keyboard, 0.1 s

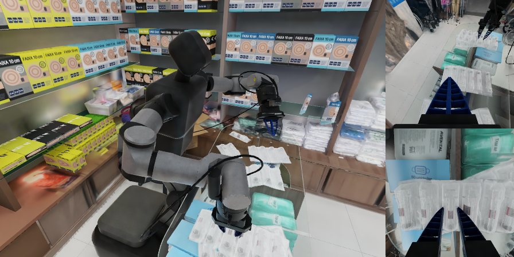R 127 652 445, 8 98 19, 93 0 -37, 30. L 363 469 807, 3 66 -75, -100 1 -3, 0. Camera 693, 0 48 88, 100 0 0

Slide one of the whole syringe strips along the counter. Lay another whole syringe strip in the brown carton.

R> x30 L> d1 f2 w1
